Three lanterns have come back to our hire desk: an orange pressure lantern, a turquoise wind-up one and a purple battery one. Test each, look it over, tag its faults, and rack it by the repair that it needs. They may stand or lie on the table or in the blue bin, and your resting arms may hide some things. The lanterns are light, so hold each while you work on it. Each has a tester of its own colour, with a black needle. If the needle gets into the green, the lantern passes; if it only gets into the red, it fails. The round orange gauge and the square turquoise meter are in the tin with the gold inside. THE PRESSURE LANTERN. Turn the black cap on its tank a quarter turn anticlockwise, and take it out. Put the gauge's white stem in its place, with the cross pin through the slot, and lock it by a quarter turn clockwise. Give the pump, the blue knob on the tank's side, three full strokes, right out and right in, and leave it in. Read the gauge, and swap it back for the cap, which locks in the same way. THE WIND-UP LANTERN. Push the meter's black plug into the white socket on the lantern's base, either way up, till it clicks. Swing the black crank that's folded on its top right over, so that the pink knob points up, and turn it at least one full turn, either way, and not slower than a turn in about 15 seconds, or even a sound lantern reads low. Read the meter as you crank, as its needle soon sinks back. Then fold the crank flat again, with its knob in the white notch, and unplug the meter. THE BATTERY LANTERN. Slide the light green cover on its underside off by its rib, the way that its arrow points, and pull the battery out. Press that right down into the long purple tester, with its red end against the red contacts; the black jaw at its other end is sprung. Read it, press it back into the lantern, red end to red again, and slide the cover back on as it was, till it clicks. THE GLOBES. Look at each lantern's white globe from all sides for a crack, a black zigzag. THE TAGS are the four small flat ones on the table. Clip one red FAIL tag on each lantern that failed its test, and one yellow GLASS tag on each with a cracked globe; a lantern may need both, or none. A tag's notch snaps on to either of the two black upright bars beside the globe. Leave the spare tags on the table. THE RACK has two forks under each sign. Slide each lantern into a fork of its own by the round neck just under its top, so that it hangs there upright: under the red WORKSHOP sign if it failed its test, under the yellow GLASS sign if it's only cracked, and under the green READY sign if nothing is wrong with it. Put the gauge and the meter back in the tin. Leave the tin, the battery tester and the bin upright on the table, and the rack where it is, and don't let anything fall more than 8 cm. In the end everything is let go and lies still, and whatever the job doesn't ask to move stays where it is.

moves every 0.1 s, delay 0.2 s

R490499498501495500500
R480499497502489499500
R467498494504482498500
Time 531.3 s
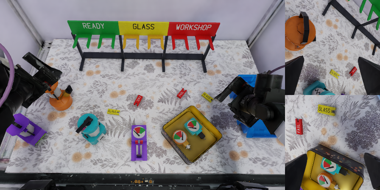C560 R582647325506579561576536446099 L426615333491549587578450537098

R457496493507476498500
R452493493509473498500
R452490496511472498500
R452490497511472498500
R452491497511471498500
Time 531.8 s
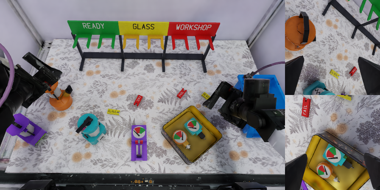C560 R570648321493578563586536464099 L426615333491549587578450537098

R452491497512472498500
R452490497513471498500
R451490497513472499500
R451489497514471500500
R450489497514472500500
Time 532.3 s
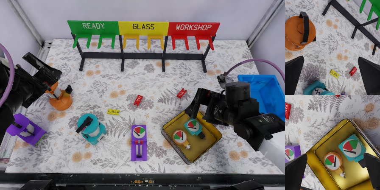C560 R552647318473573563593536498099 L426615333491549587578450537098

R449490496514471501500
R448491496514472501500
R448492495514472501500
R462493498511479501500
R461492498512480502500
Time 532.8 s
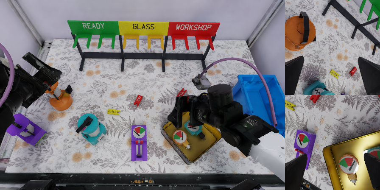C560 R534645316452566558588534533099 L426615333491549587578450537098

R459490498513479502500
R463490498512482503500
R458489497512480503500
R456486498514480504500
R460486499513482504500
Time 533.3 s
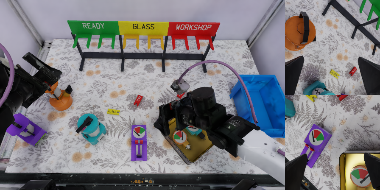C560 R521646313439561550577531556099 L426615333491549587578450537098

R454482499514480505500
R452477501516480507500
R455476502515482507500
R450475500516480508500
R449475499516480508500
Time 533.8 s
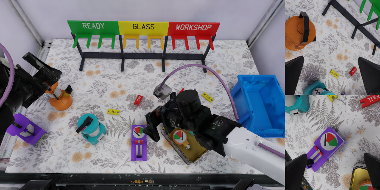C560 R507648309428557540562526574099 L426615333491549587578450537098

R452474500516481508500
R449475498516481509500
R448475497517480509500
R450475498516482510500
R447475496516481510500
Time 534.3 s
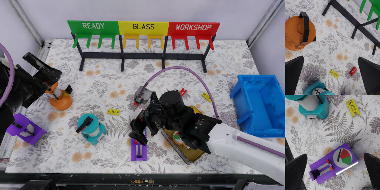C560 R495647308420552531546520586099 L426615333491549587578450537098

R448475496516482510500
R448474496516482510500
R452476497515485510500
R459478498512488509500
R465480500511491509500
